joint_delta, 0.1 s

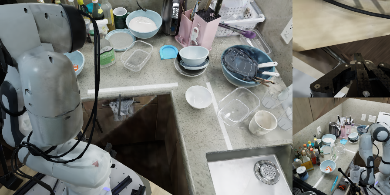R joints 12 21 53 -168 -21 183 0, 12 346 -17, -27 16 -95, -96 6 29, 0. Camera -38 -272 880, 47 27 -84, 49 -87 0

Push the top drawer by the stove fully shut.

R770579264541543611435499
